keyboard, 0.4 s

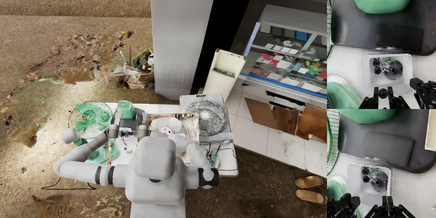R -248 1306 543, -49 83 26, 86 50 3, 1. L -315 1280 537, 0 95 32, 100 1 -5, 17. Camera 1347, 1 86 51, 100 -1 0

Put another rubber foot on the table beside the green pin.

R> x1 L> d22 f16 s42 i2 e1 l1 x4
